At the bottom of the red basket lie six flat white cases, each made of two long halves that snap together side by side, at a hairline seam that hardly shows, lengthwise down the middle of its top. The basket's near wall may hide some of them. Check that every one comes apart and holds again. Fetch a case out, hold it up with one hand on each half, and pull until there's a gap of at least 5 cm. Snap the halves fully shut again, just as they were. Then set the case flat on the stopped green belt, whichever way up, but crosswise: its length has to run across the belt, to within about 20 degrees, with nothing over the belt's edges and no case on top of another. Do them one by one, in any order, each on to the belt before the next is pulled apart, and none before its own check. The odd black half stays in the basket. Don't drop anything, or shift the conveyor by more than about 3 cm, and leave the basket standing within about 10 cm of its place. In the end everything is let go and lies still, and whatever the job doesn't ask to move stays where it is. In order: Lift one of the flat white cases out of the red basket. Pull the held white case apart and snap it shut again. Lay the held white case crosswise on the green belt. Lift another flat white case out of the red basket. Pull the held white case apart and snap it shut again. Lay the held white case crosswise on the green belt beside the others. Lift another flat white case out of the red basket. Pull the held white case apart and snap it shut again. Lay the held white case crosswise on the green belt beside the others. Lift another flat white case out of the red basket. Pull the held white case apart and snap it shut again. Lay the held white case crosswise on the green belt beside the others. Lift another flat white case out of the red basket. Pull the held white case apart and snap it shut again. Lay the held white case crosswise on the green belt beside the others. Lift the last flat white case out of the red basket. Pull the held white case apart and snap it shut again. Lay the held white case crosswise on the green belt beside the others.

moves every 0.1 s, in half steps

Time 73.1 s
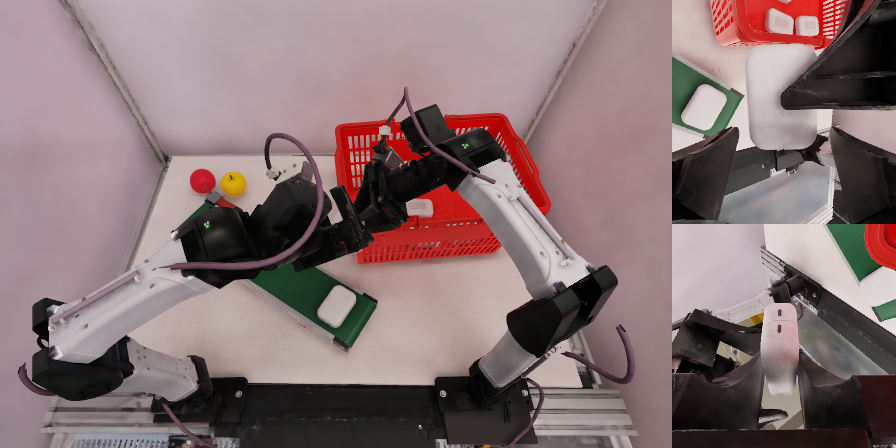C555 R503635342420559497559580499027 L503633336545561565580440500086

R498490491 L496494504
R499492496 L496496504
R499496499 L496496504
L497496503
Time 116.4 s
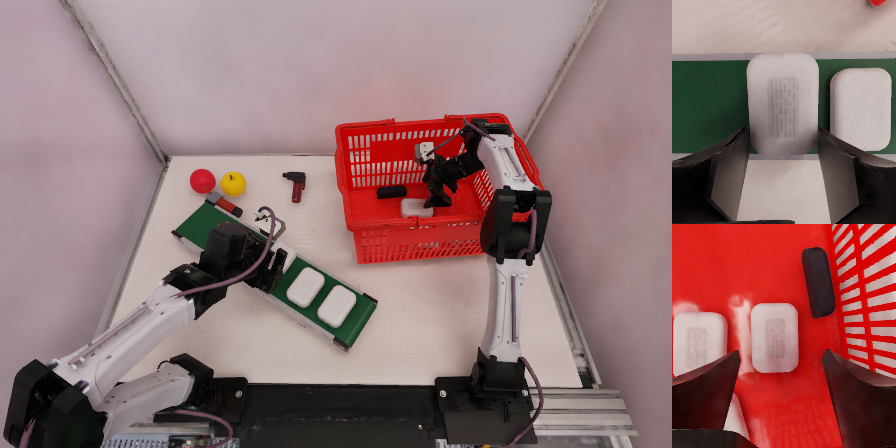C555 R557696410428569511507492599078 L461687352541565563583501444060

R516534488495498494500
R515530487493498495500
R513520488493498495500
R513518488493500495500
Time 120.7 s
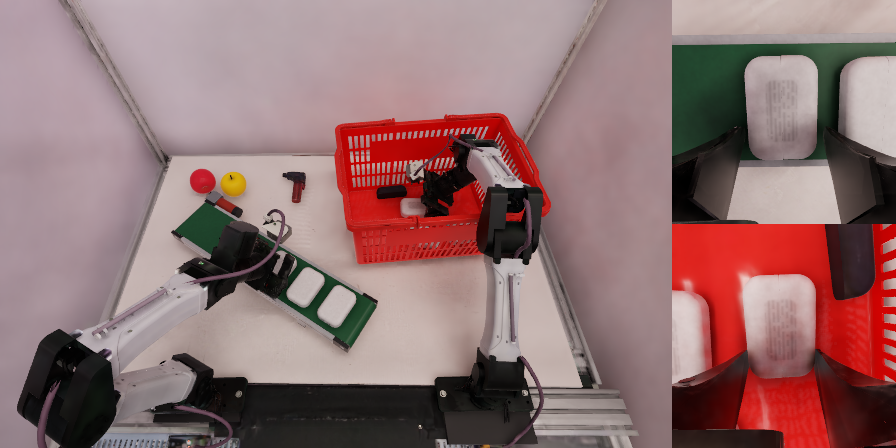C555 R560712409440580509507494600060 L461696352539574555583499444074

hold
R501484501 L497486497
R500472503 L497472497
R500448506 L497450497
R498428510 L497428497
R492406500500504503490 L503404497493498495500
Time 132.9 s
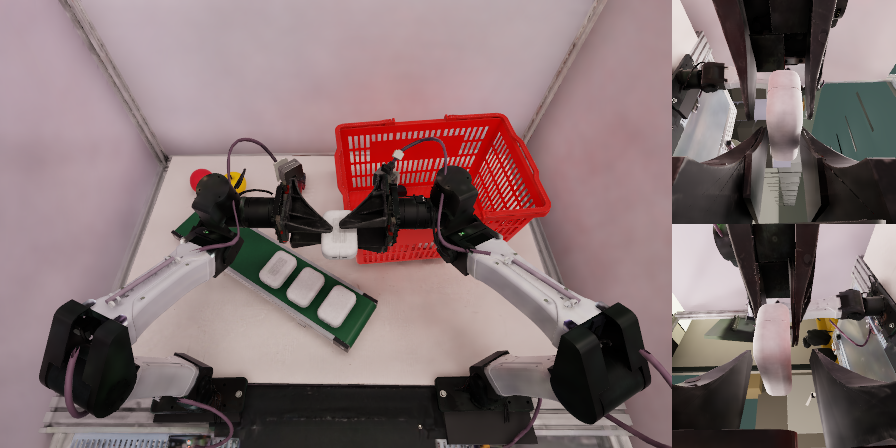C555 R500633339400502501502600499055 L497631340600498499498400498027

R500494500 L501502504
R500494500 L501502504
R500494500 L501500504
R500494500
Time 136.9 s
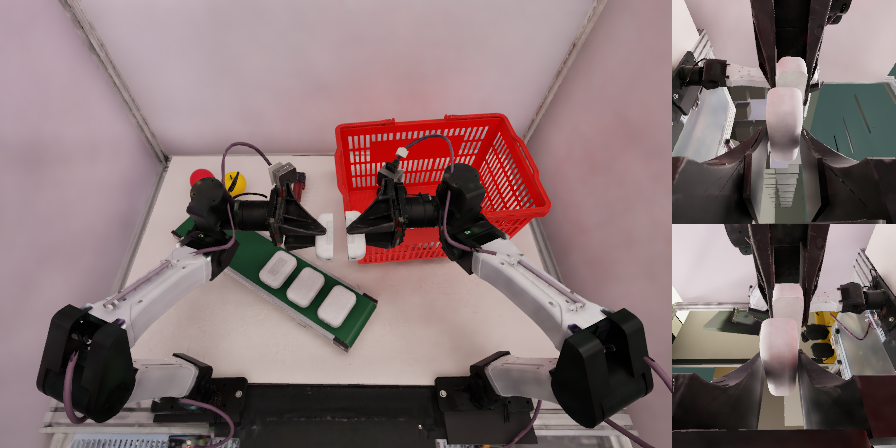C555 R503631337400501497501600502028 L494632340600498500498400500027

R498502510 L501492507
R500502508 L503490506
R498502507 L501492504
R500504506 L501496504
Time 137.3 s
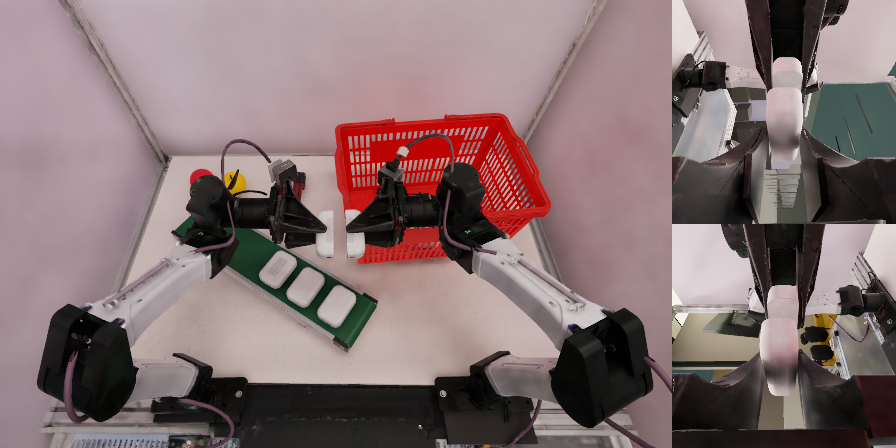C555 R503631338400502499502600502028 L495631340600498500498400499027

hold
hold
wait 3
R494498500 L504498499
R489498499 L510498499
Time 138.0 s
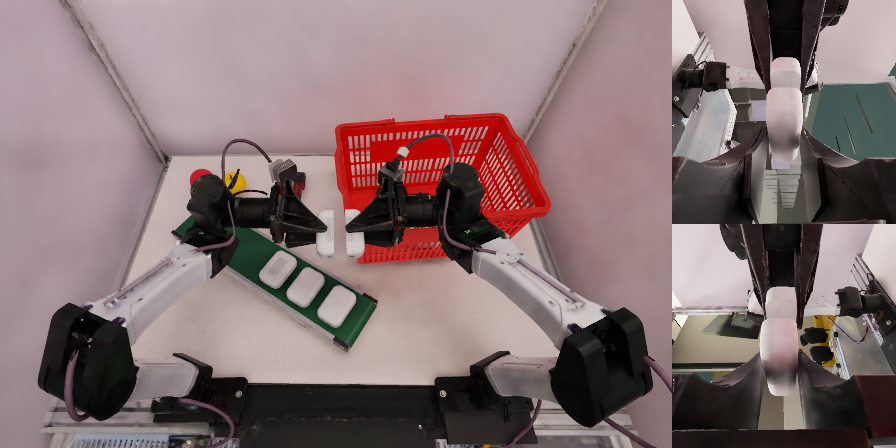C555 R502632338400502499502600502028 L495631341600498501498400499027

R486498499 L516498499
R482498498 L518500500
R482500498 L520502501
R480498499 L518502502
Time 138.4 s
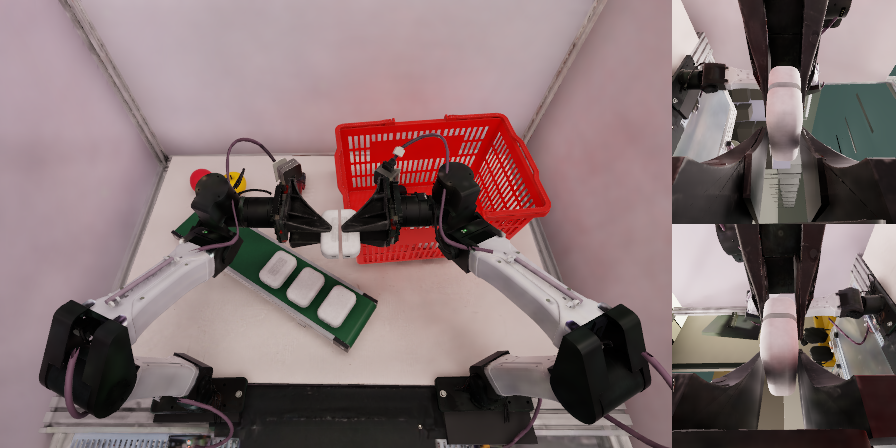C555 R501631338400502499502600502028 L497631341600498500498400498027

R477498499 L523500501
R472500499 L527502500
R470500497 L528502499
R473502500 L525504501
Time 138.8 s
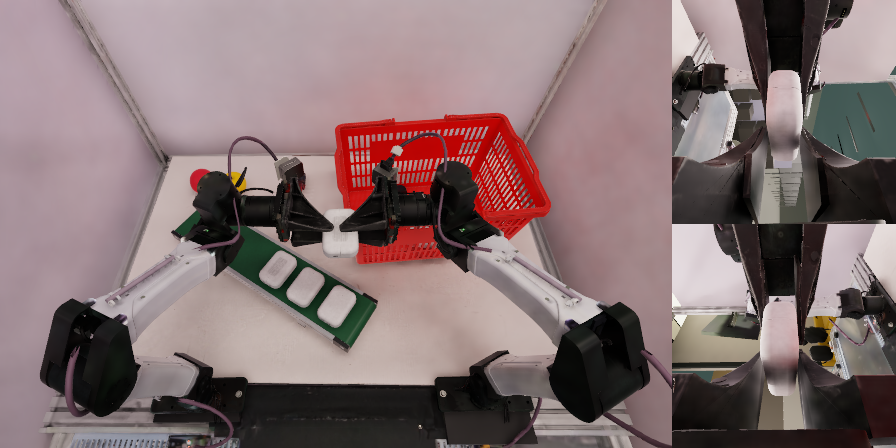C555 R500631338400502499502600502027 L498631341600498500498400498027

R479502500 L520504501
R484502501 L514504501
R492504500 L508506500
R496504498 L501506501
R497504500 L501506501
R497504500 L501506501
R496504498 L501506501
R496504498 L503506500
R496504498 L503506500
R497504500 L501506501
R497504500 L501506501
R497504500 L501506501
R497504500 L501506501
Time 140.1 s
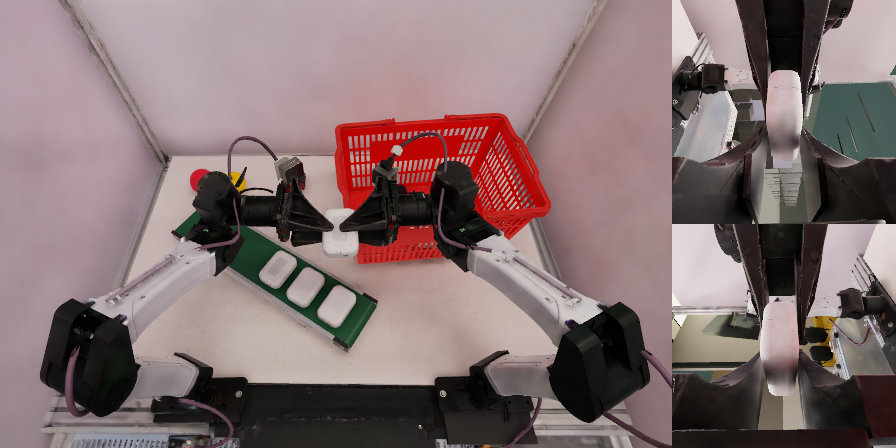C555 R500631338400502499502600502027 L497630341600498500498400498027

R497504500 L501506501
R497504500 L501506501
R497504500 L501506501
R497504500 L501506501
L501504501
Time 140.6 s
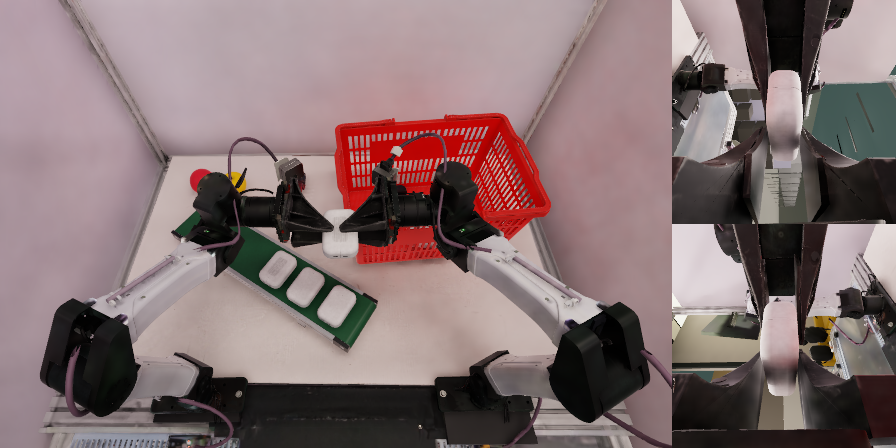C555 R500631338400502499502600502027 L497631341600498500498400498027

hold
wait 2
L501500501500498500527
L501500501500498500527
L501500501500498500525
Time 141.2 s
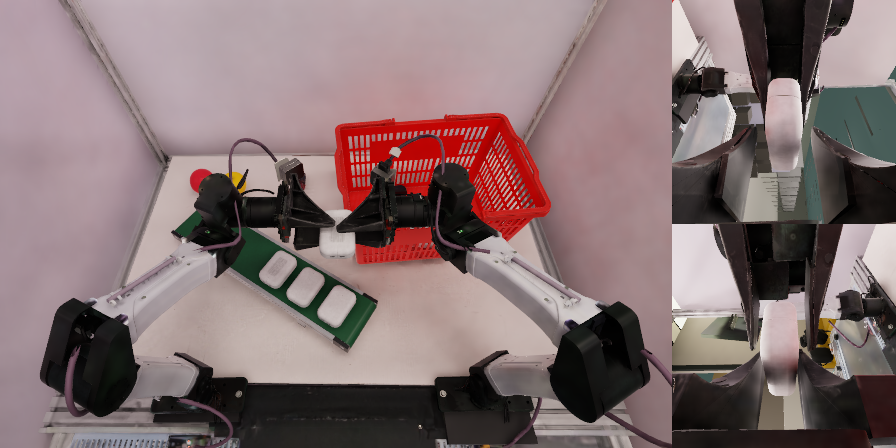C555 R498632338400502500502600502027 L498631341600497502498400499052

R507498499 L496500496
R510500499 L495502494
R509500498 L493502493500506503500
R509500498 L495502491500506503500
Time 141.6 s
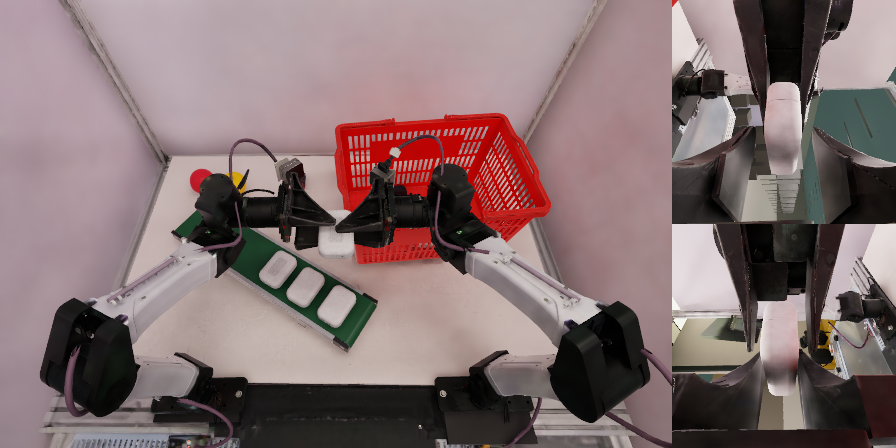C555 R498632338400502501502600502027 L498631342600497503498400499053

R509498498500496497490 L492502491501506499518
R507498499500496492490 L489498491504504496518
R506500497499496484490 L482492489510496502529
R504496499501496477490 L478484490515490508517
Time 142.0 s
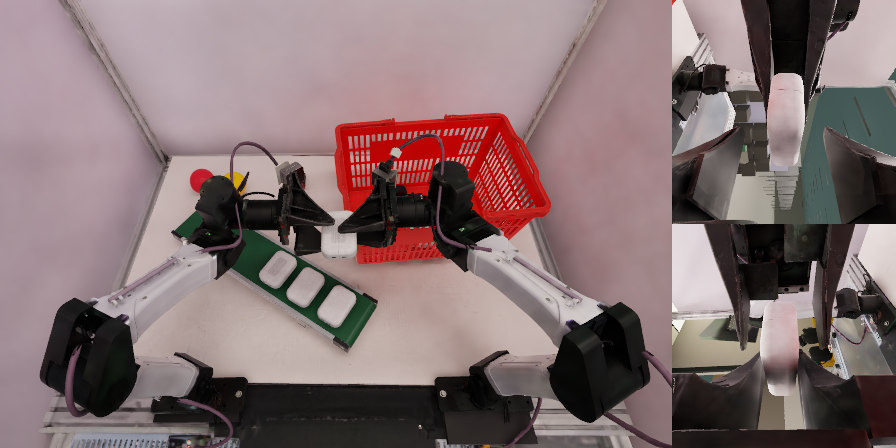C555 R499633339400505500505600501027 L498633341600498501498400500074

R506496500501498475490 L477474486520482519512
R506504500500498473490 L479468486524476527500
R506518500496498471490 L483466493525470534500
R506522503493500471490 L488478495522468542500
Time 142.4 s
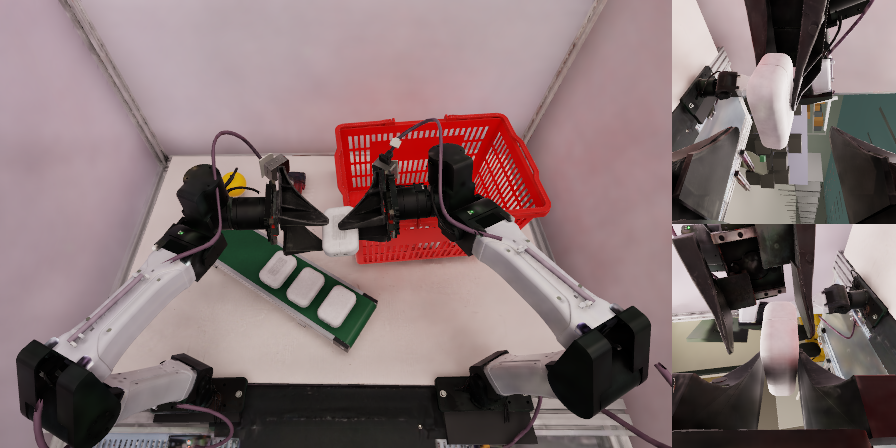C555 R500630339401516498516599503027 L494626338599508512509401489086

R506520503494500473490 L492494497516466548500
R507516502496500474490 L495502494513466550500
R506514500497500476490 L492506494514464552500
R506512500498500477490 L490504495514462552500
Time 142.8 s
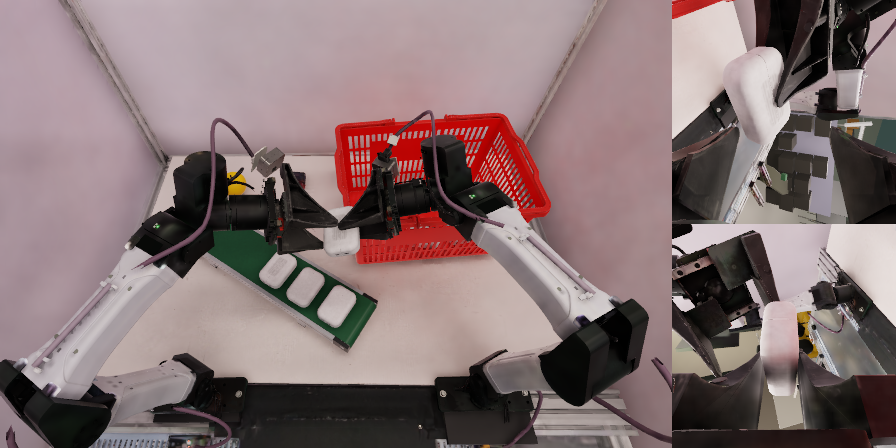C555 R500632340404526498526597502027 L495624336593527526532406485086

R506512497498498477490 L489500497516462550500
R506510497498498477490 L489498502517460549500
R506508495500498476490 L491504508516458550500
R506508495498496474490 L495512515516456550500
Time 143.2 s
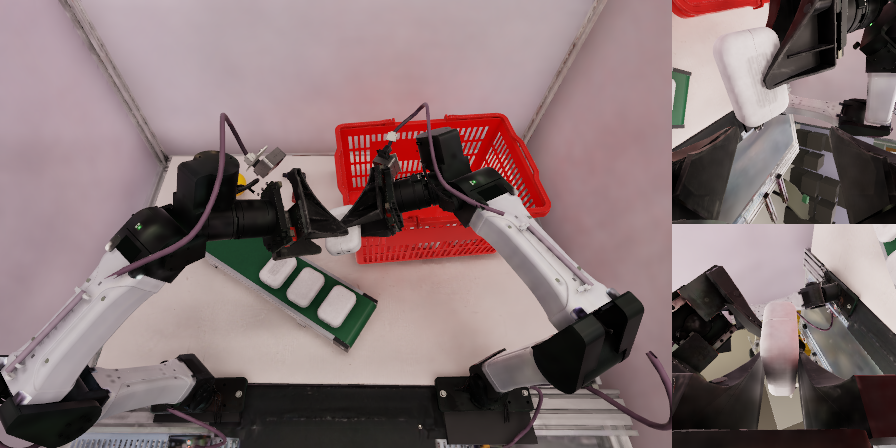C555 R501632341406534499534594501027 L496622332583541538550415484086

R506508492498496474490 L497520521514454552500
R506508492497496473490 L497522524514452549500
R506512489497496473490 L501526528515452543500
R506510486496496474490 L501526531514454536500
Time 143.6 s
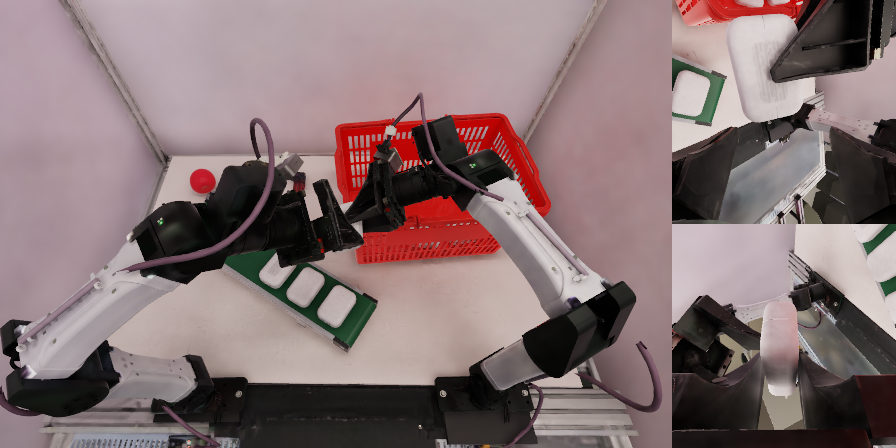C555 R502633342411545500545589501027 L500627331562558553573433488086

R505510485497494476490 L498522531513458526500
R505508485497494479490 L498510534511464515500
R504508483497494481490 L500500530510472505500
R504506483497494484490 L503492527509478498500
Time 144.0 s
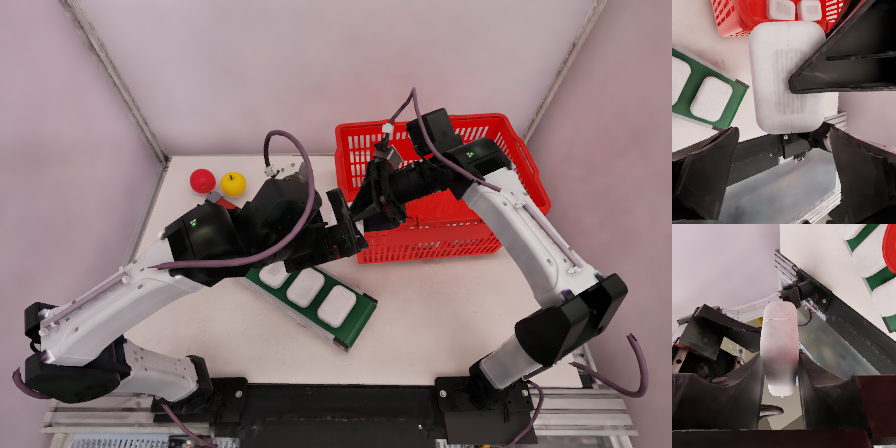C555 R503634342415553499553585501027 L501632333548563561582443495086

R504504483497494484490 L507490523507482493500
R502502485496494487490 L512494519507484493500
R501502486496494487490 L517498519506486492500
R501502486498494489490 L519500518505488493500
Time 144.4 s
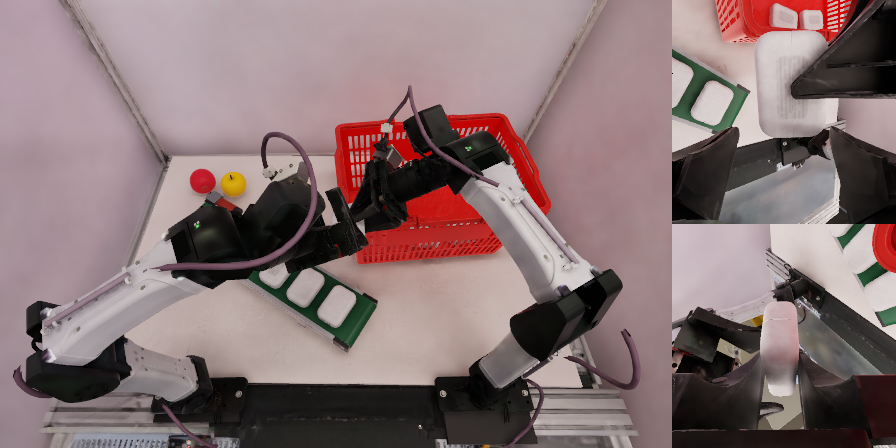C555 R503634343418557499557582500027 L501633334545562564582443498086

R499500484498494491490 L516498518505490493500
R499500484499494496490 L515494516505492493500
R499500484499494496490 L512492513505492493500
R499498487 L511490512505492493500
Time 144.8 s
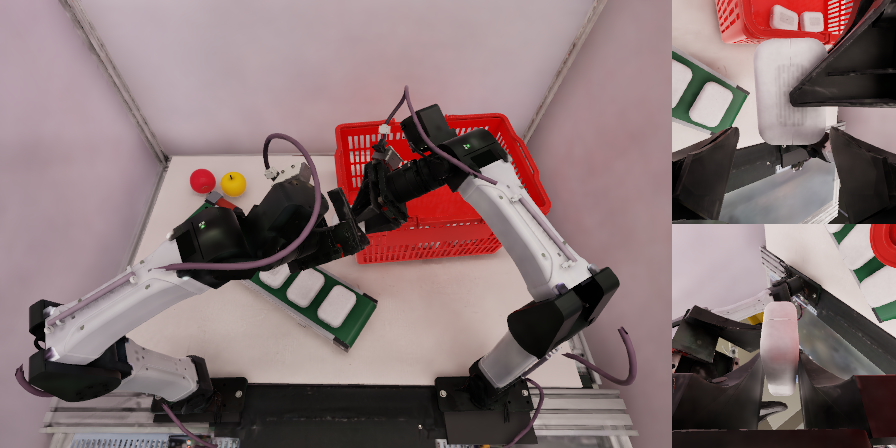C555 R503634341419559497559581501027 L501633335545562565582442499086

R498496491 L511492512505492493500
R499498496 L509492510503494494500
L508496509
L504498504
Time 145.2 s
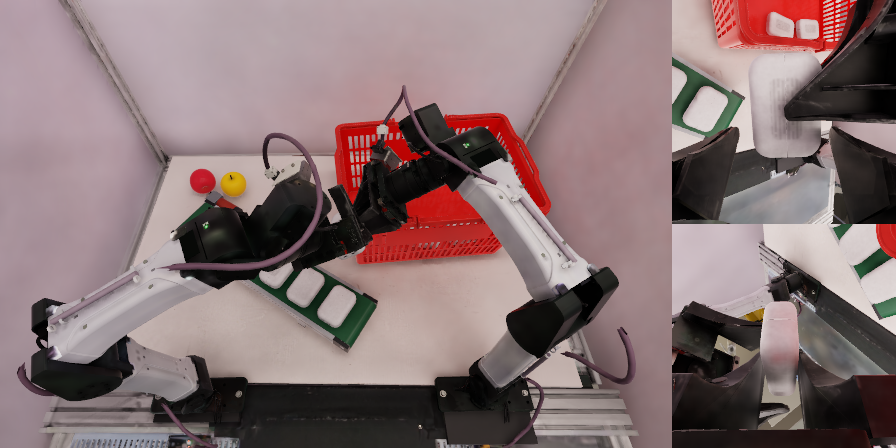C555 R503634340420560496560580501028 L503633336544560567580441500086

hold
hold
hold
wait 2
L499498499500500500460
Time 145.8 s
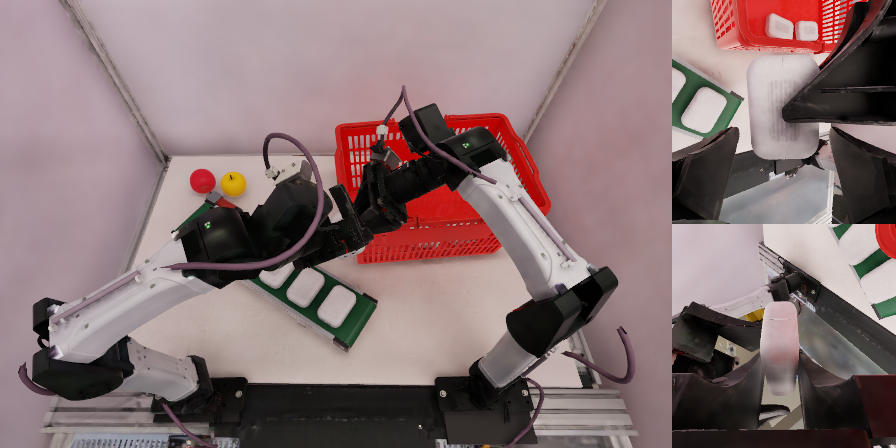C555 R503634340420560496560580501028 L503633337544560567580440501086

L499498499500500500460
L499498499500500500460
L499498499501502501460
L499498499501502501460
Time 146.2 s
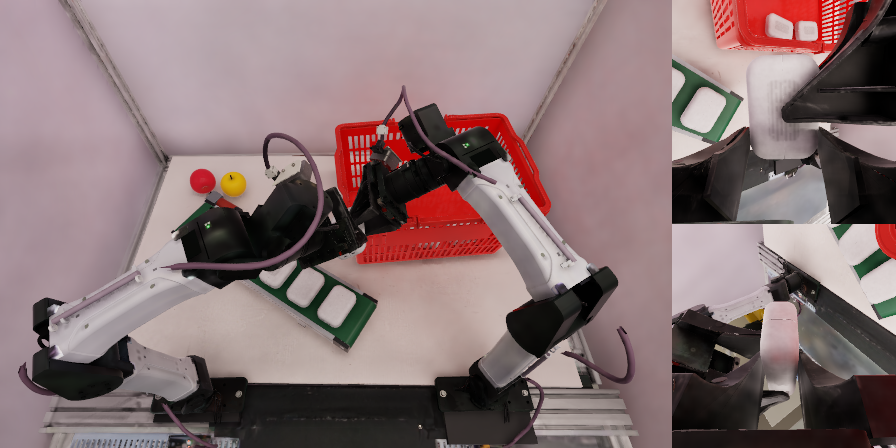C555 R503634340420560496560580501028 L503633337544560567580440501060

L499498499501500501460
R500500503500502503528
R500500503500502503528
R499500501499502501526
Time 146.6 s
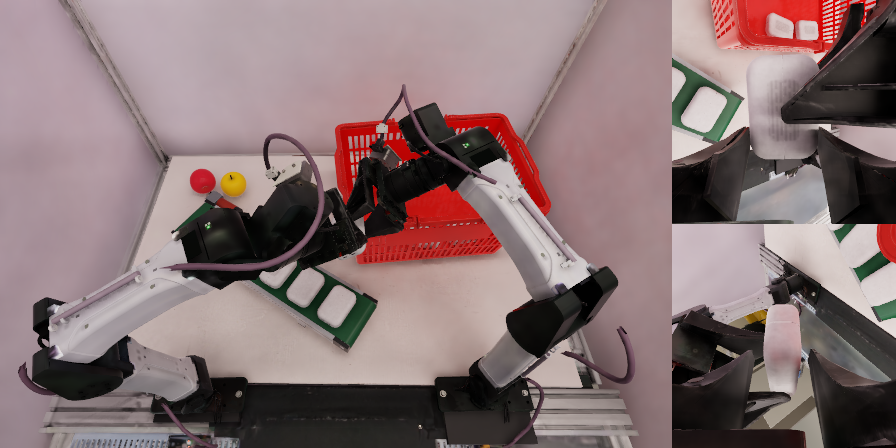C555 R503634341420559497559580502053 L503633336544560567580440501060

hold
R503502494 L497496503
R503502494 L500496503
R504504496 L500496503
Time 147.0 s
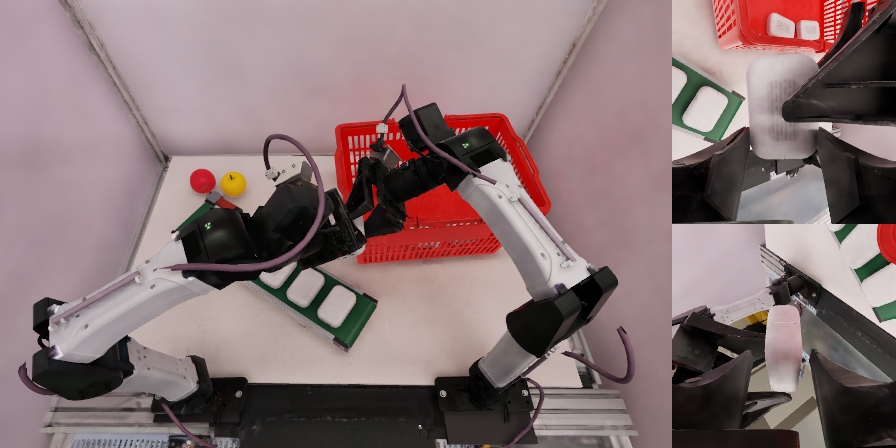C555 R503634341420559497559580501054 L503633336543560567581441501060

R516492497499500499509 L487506501
R529482496500498500509 L476514500
R539476513509498498507 L454532506501504501490
R549474534517494495500 L440540508503506503490
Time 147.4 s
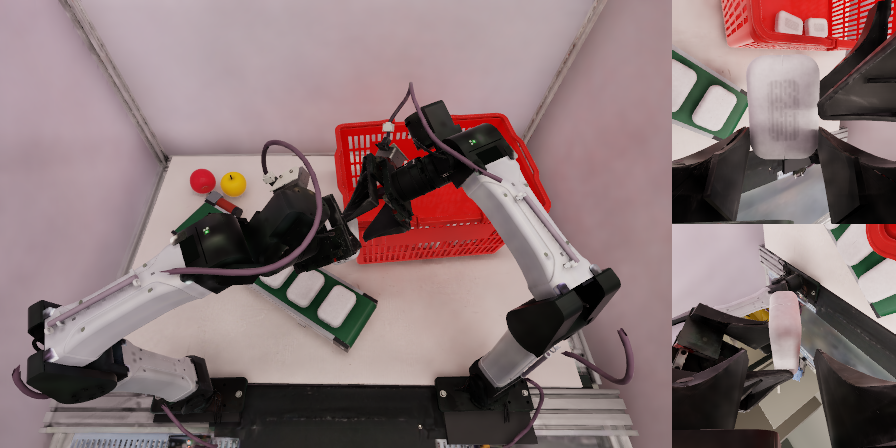C555 R506632342420560498560580501063 L499637336541562567583444501060

R545490553526490490500 L432540523507512507490
R541516563528486486500 L438538529508520509490
R532532557525486483500 L455536527509524510490
R535538557528486480500 L457542528509528513490
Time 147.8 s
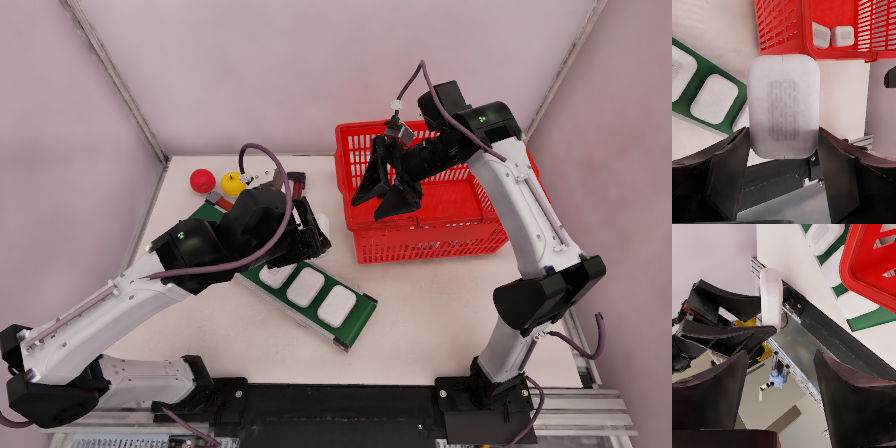C555 R511632351422562503562578513063 L486644341538563568587451498060

R538534560532484479500 L459544526512532516490
R540534566535484479500 L455544530512534516490
R543540569535484479516 L450544531513534518490
R546546566534482478516 L452542533515538519490
